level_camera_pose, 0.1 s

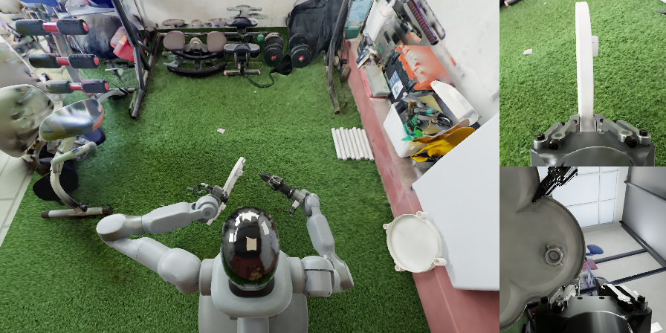R 45 1157 603, -84 -21 50, 26 -96 5, 23. L -150 1206 530, 12 79 60, 88 19 -43, 18. Camera 1641, -1 87 49, 100 1 0
R511789401416479550526404505023 L462801382512579560588519457018

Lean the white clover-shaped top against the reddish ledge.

R502790400412478542526404504023 L462800383512579561588519457000
